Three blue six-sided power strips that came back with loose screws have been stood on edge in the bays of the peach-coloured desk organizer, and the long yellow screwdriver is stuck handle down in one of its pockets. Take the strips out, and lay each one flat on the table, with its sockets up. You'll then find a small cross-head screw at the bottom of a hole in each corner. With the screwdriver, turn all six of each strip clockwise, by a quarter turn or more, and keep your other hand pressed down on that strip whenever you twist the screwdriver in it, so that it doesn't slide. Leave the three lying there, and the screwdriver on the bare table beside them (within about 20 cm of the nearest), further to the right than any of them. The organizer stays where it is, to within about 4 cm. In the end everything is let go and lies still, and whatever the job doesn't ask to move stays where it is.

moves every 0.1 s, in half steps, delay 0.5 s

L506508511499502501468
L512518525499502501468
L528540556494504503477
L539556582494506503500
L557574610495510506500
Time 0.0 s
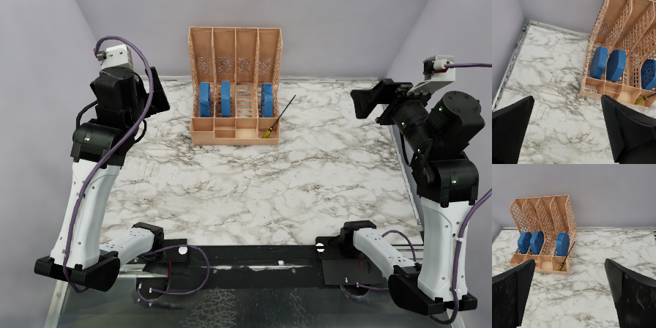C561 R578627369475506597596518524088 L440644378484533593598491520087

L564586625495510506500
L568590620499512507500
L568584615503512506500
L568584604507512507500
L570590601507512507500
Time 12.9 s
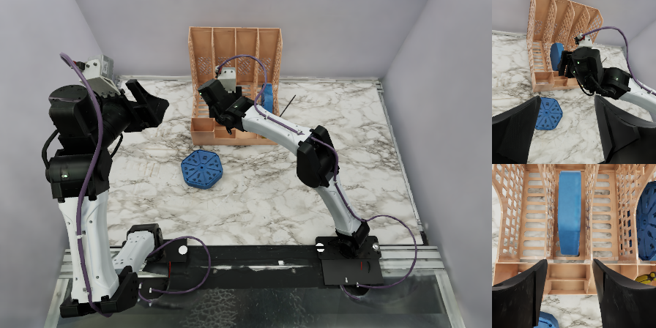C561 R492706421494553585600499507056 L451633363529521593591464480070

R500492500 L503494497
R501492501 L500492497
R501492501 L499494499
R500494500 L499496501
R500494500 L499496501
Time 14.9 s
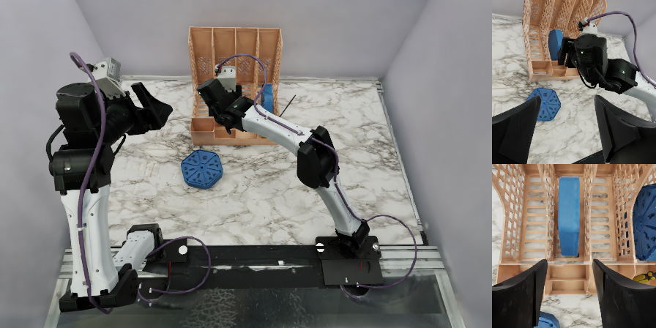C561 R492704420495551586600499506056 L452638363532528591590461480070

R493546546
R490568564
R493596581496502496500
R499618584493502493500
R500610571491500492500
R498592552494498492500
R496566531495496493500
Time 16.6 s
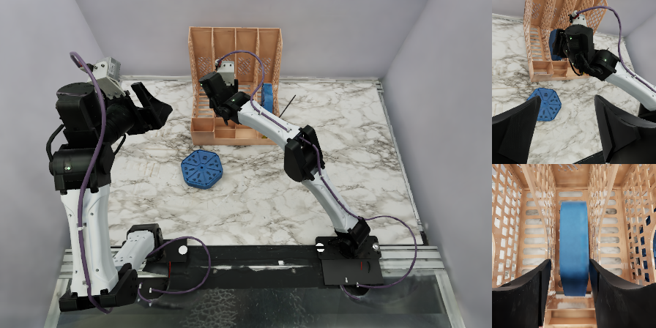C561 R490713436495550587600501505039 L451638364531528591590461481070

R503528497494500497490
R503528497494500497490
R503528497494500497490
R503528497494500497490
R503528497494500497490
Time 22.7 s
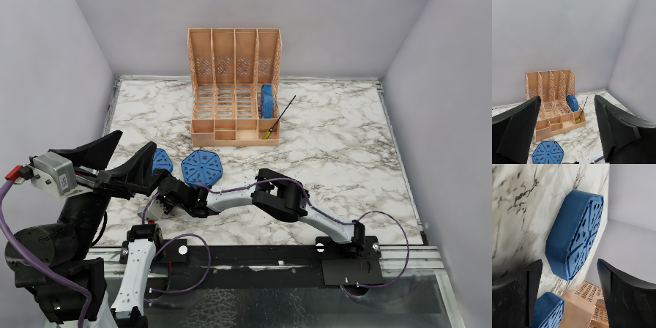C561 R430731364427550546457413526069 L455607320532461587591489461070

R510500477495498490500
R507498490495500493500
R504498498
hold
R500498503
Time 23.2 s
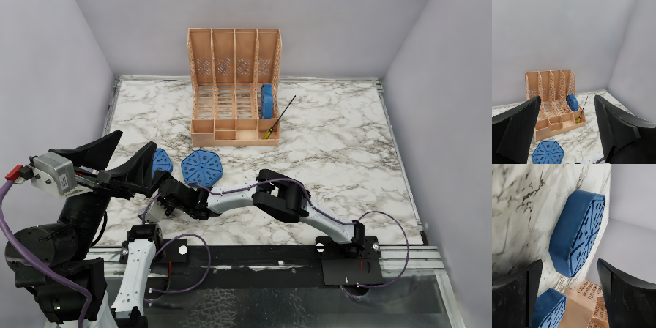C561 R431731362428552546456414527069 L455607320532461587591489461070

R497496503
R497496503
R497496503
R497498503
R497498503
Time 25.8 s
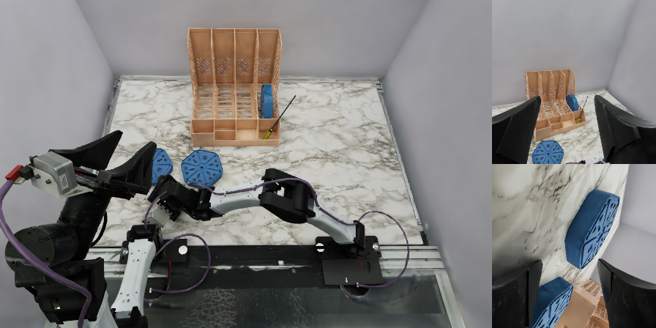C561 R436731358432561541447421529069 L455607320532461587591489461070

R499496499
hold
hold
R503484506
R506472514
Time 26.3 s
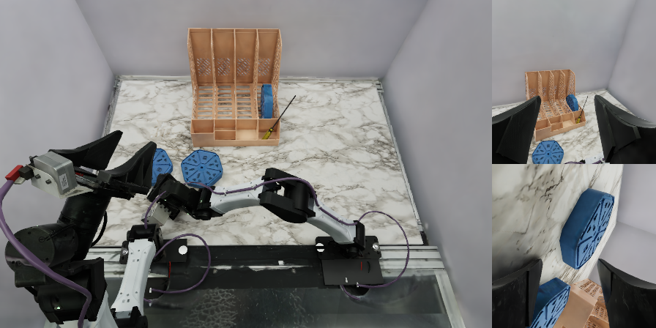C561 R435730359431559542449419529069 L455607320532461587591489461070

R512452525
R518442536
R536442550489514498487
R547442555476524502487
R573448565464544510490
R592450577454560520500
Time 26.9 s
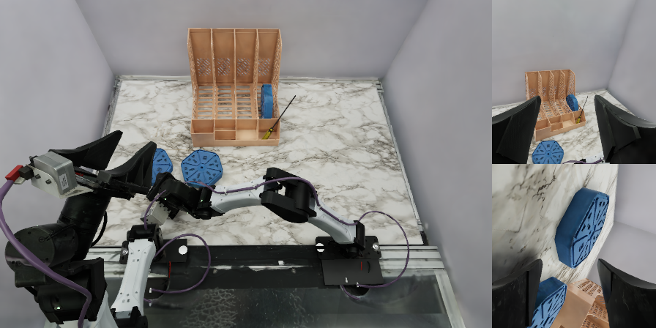C561 R435726360429557542451418528069 L455607320532461587591489461070

R613442593449576532500
R627436607446588540500
R639442612447598549500
R644450612448602553500
R644464603451602559500
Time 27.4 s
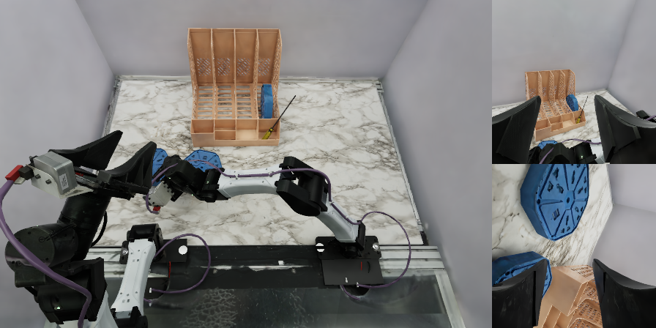C561 R443715370433558546458419541057 L455607320532461587591489461070

R644474595454600564500
R646486586459600568500
R649498581462600571500
R650514571466598572500
R650524565470598573500
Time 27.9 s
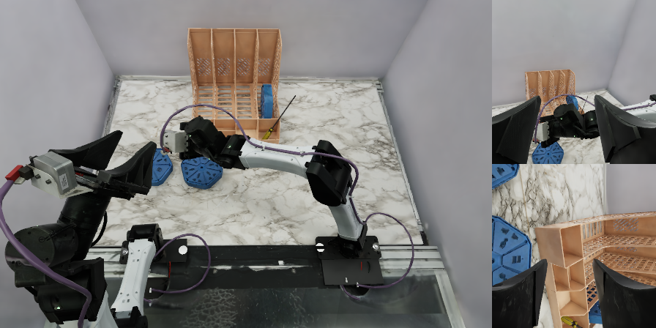C561 R470698396446554564518433572057 L455607320532461587591489461070

R648540552476590565500
R643542545481586559500
R625540536486572547500
R605534531490560537500
R575526525495544526500
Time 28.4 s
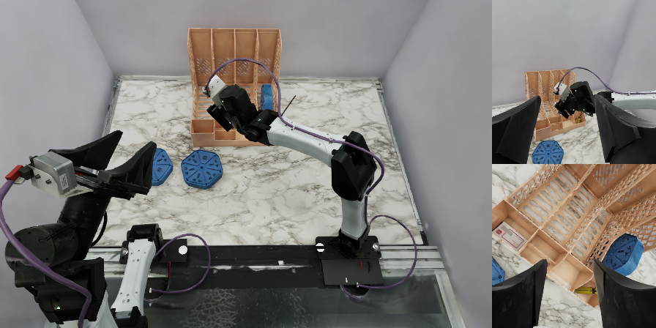C561 R501694412467549581579468552057 L455607320532461587591489461070

R553520519496532516500
R530518512498520509500
R517514505499514504500
R511514502497510500500
R509512502499508499500
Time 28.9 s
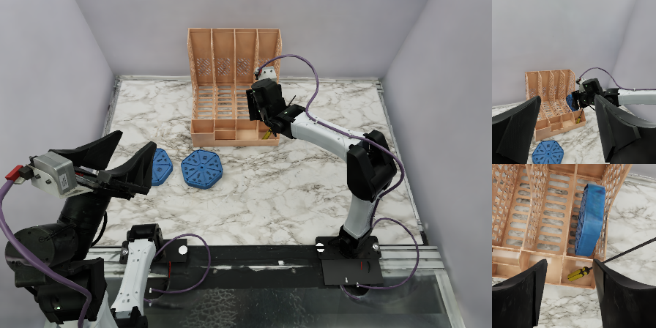C561 R525700417487551585598494518057 L455607320532461587591489461070

R510512504500508497500
R510512504500508497500
R509512502498506496500
R506512503
R504514501
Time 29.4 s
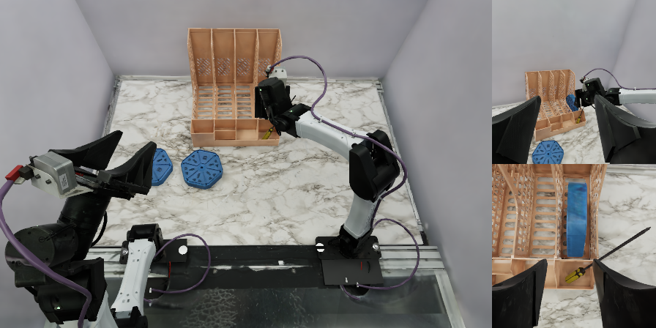C561 R529701418491551585600501510057 L455607320532461587591489461070

R501514501
R500514500
R500514500
R500514500
R499512501
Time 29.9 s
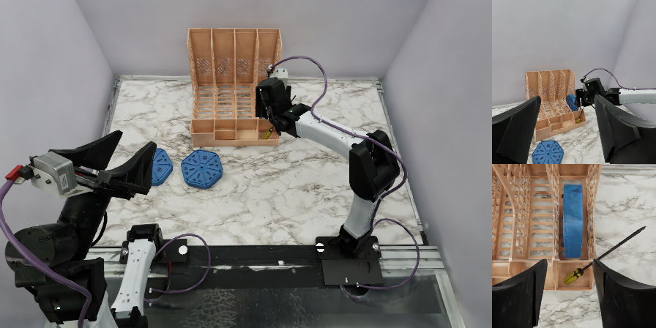C561 R530701419494550586600500507057 L455607320532461587591489461070

R500510500
R500504500
hold
hold
hold
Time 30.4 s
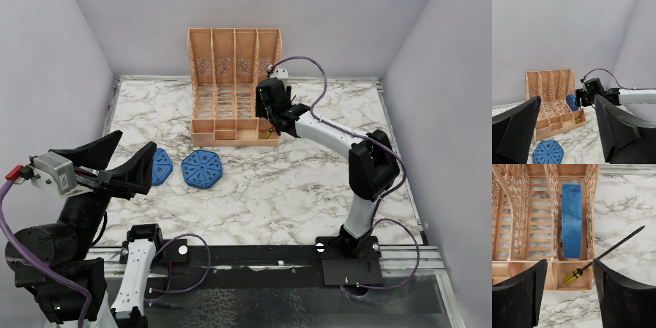C561 R530702419494551586600500507057 L455607320532461587591489461070

R500510508
R501522520
R500542538500502503500
R498556555
R491552565
R484536573506496505500
R477510569510494507500
R478492562512494508500
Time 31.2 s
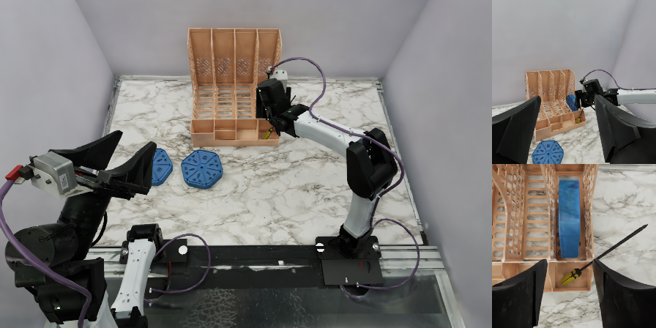C561 R531705420496552585600498505057 L455607320532461587591489461070

R480484542512494508500
R481476529510494507500
R482474519509494505500
R484474518509494505500
R484476518509494505460
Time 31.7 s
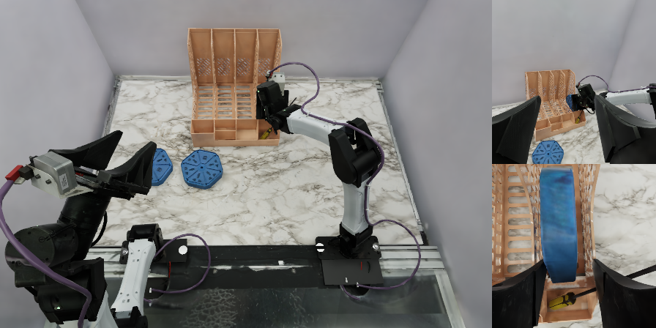C561 R533719430499555583600497503056 L455607320532461587591489461070

R484476518509494505460
R485478516507496504460
R493484510507498501470
R495480509506500503470
R495480506506500503470
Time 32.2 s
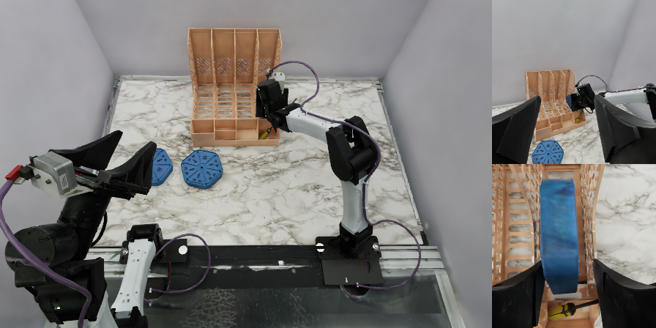C561 R532719431498555584600498503051 L455607320532461587591489461070

R495482506506500503490
R495482506506500503490
R495482506506500503490
R495482506506500503490
R495484506506500503490
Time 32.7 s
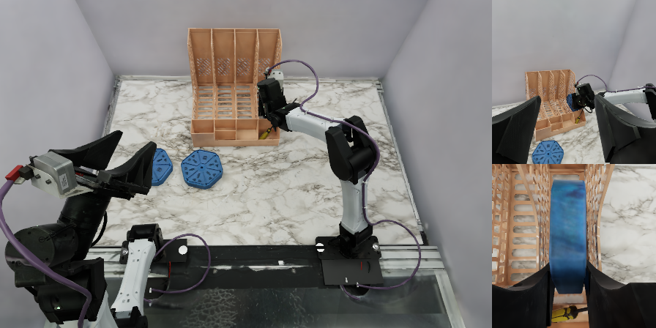C561 R531719433496554584600498506031 L455607320532461587591489461070

R496488504
R499492501
R500494500
R501496499
R501496499
R501496499
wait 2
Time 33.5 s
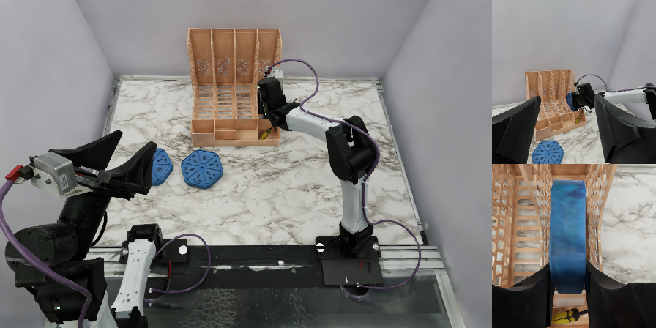C561 R531717434495552585600499506031 L455607320532461587591489461070

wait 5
R499470504503502503490
R496440510504502504490
R496398513506502505490
R498366511506502505490
R503340500
R508328488
R510348460
R510380433491500495490
R510446389486502492490
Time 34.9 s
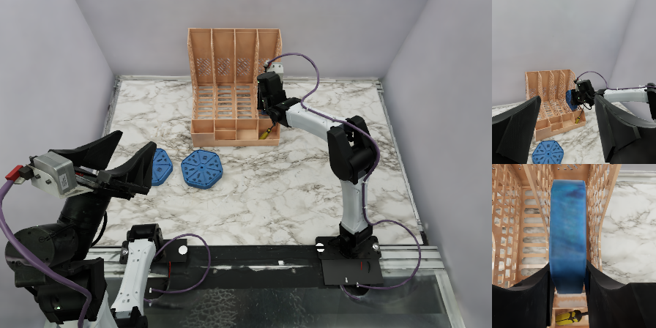C561 R529710436494550586600501506031 L455607320532461587591489461070

R497494361483500492490
R450538331467486515490
R413568314453472539490
R387560313441460560490
R374548312436450575490
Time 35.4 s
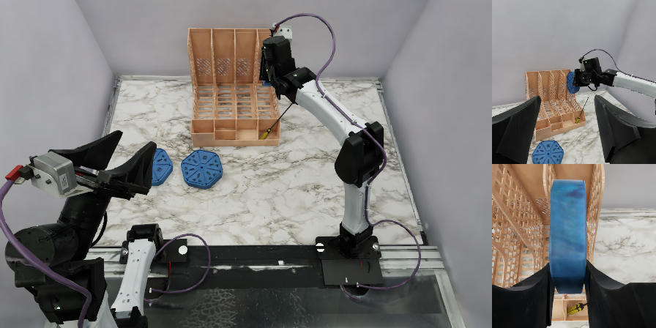C561 R529676436493543590600505505031 L455607320532461587591489461070

R382540309431446578490
R393538300428444578490
R417548301429446568490
R432554306432448559490
R448558324437452551490
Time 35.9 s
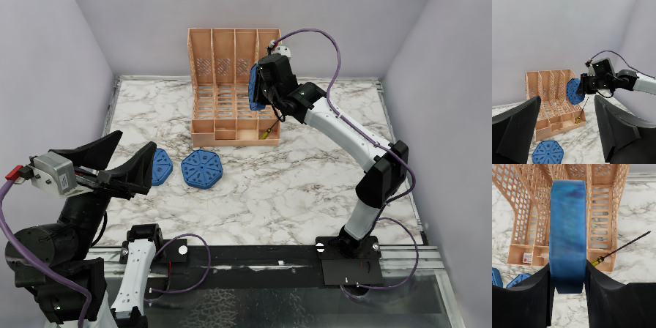C561 R518675407473552581596522517031 L455607320532461587591489461070

R458558339441456546490
R469556354445460542490
R475554362448462539490
R482554369450462536490
R487554373453464533490
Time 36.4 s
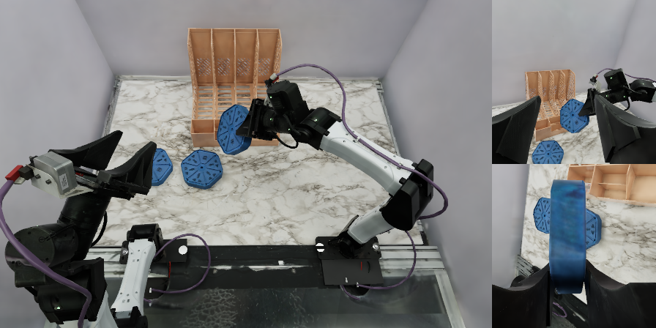C561 R505684374434558548573563525031 L455607320532461587591489461070

R494566383459466527490
R501576392463470520490
R500576415469474515490
R499568434475478512490
R494562451481482512490
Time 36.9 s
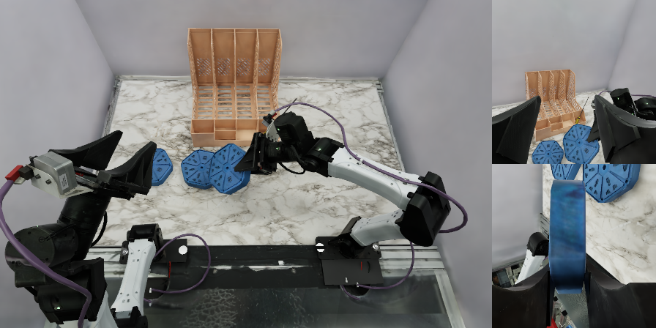C561 R503697351417552520555582517031 L455607320532461587591489461070

R493564461485484510490
R496580463483486503490
R503588462482486499490
R506586462480486498540
R510580460480486498540
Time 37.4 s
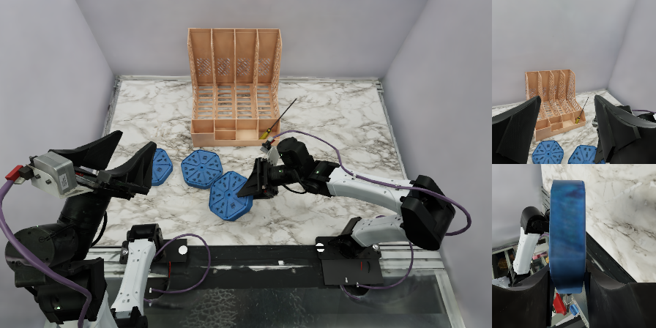C561 R504710338412547506547588510031 L455607320532461587591489461070

R511568461482486499537
R517568461481488496500
R523570461480488492500
R528572458480486489500
R542580449475484485500
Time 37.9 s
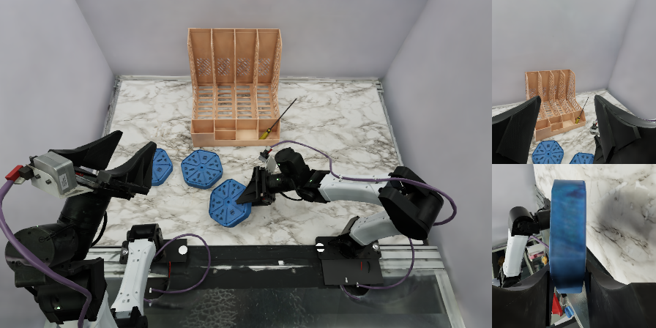C561 R503722337410544504545589510067 L455607320532461587591489461070

R554588438472480480500
R569578446474484481500
R576564456475486483500
R575550469477492487500
R568536473480496489500
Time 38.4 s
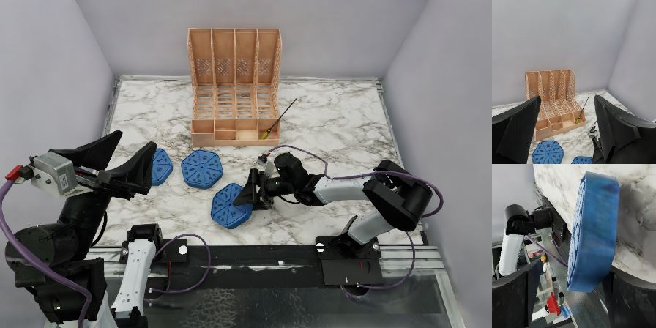C561 R503726336409542502542590511070 L455607320532461587591489461070

R554532465481494491500
R541536456477492490500
R532540451475488488500
R532544451474488487500
R532544451474488487500
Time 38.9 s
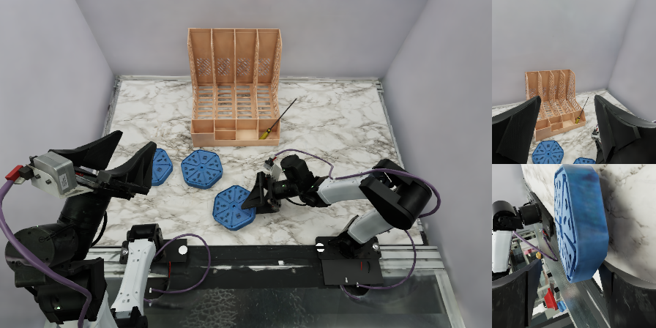C561 R510732336411545501545589509070 L455607320532461587591489461070

R532544451474490487500
R528540455475490488500
R521534465480494489500
R513524480486496492500
R507512490493500496500
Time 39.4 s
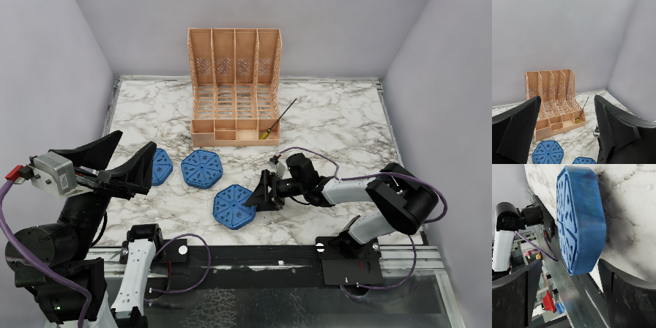C561 R512731337410544503544589510070 L455607320532461587591489461070

hold
hold
R499498504
R497498506
R497498506
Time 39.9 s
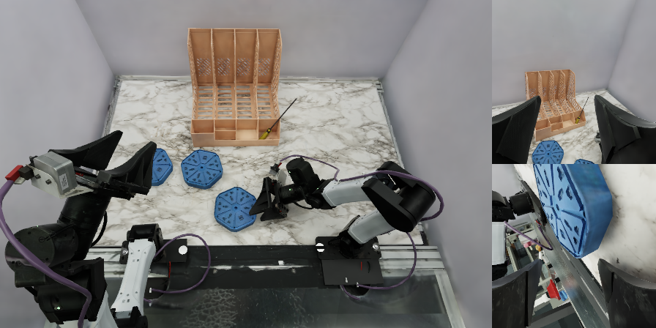C561 R516735331413548494548588503070 L455607320532461587591489461070

R497498506
R497498506
R499498504
R499498504
R499498504
R504482504
R510468504
R556466486513482480500
R601472468524464457500
R589456528552452447466
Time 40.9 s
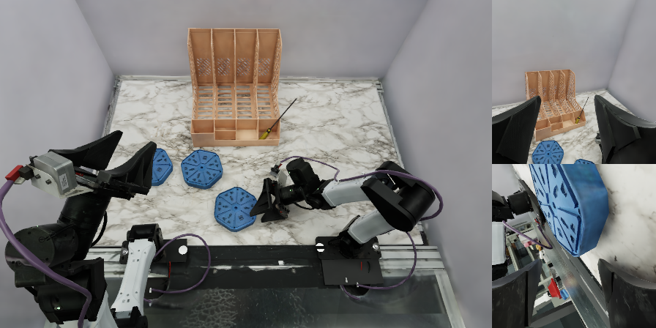C561 R517736331413548493548587502070 L455607320532461587591489461070

R564444587573446445466
R550452625584436439475
R546464633587428439500
R556478620581420433500
R563478618576414429500
R566470623571410426500
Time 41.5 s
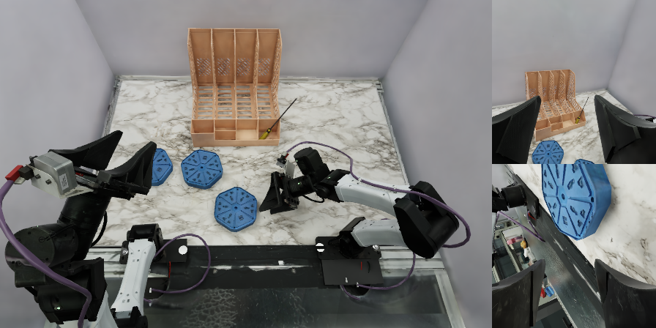C561 R524725337419558496556580522050 L455607320532461587591489461070

R567464628566406425500
R570464625558402423500
R573466619552398420500
R572470610542396419500
R571474606536394416500
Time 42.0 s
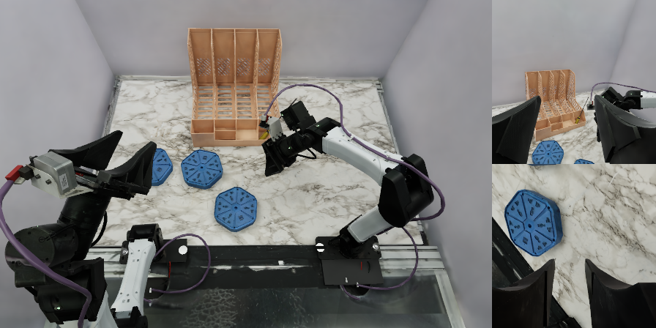C561 R526713368440580506554535576036 L455607320532461587591489461070

R568480601526394415500
R563486599521396416500
R556492593515406422500
R549498586511416426500
R542498566508432439500
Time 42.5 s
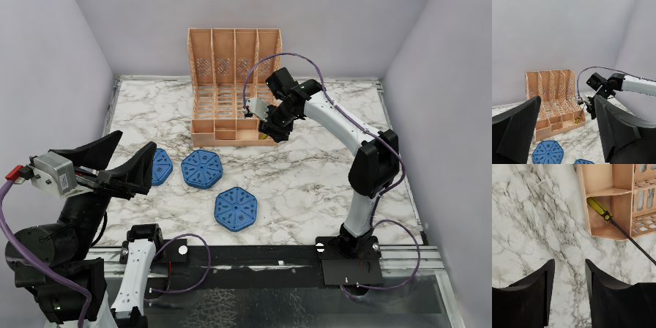C561 R531704397469594515508487599036 L455607320532461587591489461070

R536500552504444449500
R531498529499462463500
R525496515496474472500
R520494502496484480500
R515494495495490485500
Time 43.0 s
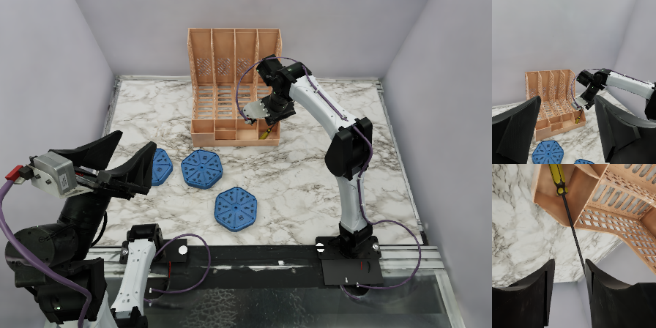C561 R534704418499597523450480584036 L455607320532461587591489461070

R514494491495492487500
R512494490494494489500
R512496490495496490500
R512496490495496490500
R511496488494498492500
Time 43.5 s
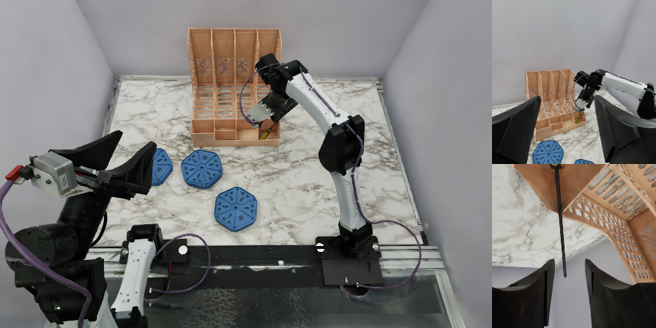C561 R536705425509596526433486573036 L455607320532461587591489461070

R508496491495498493500
R503498494
R501502496
R500504497
R499504499
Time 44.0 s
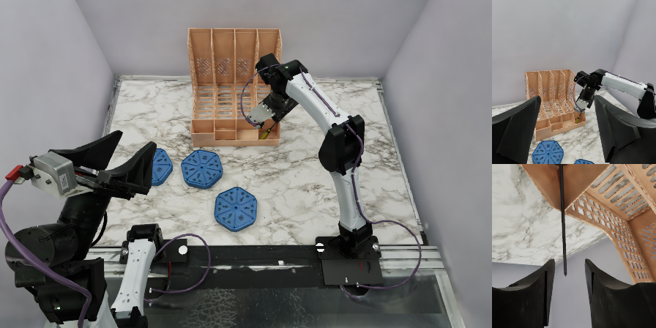C561 R537705424511596525431490572036 L455607320532461587591489461070

R497502500
R497504500
R497504500
R497504500
R497504500
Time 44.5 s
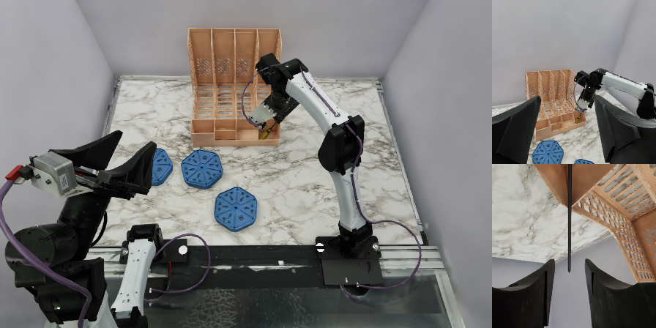C561 R538704423513596524430492571036 L455607320532461587591489461070

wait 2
R500518506500500500488
R503532508500502500488
R506550514500502500491
R508560521
R507554525
R508544527504502504500
R505524524506502505500
R503510517504502504500
R500502511504500504476
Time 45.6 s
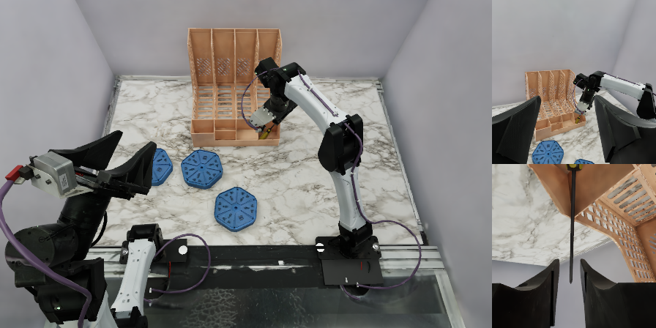C561 R538710423514596522430494572025 L455607320532461587591489461070

R502500507503500503476
R503500506501500501485
R503500506
R502500504
R502500504
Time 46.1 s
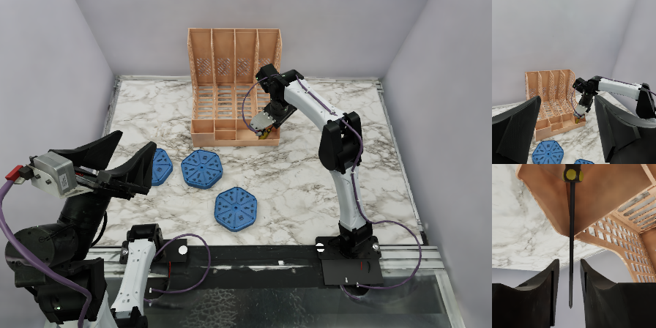C561 R539717426514596523431493572016 L455607320532461587591489461070

R502500504
R502500504
R503500503
R503500503
hold
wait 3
